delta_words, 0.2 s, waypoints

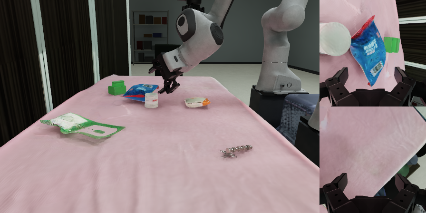R 172 -45 1257, 0 100 1, 78 0 62, 85. L -18 180 924, -60 58 56, -43 -82 39, 85. Camera 266, 0 30 96, 100 0 0

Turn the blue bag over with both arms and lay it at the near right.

R near 1 tipaway 0 L left 10 down 23 away 14 tipnear 1 ccw 1 tipright 1 close 1
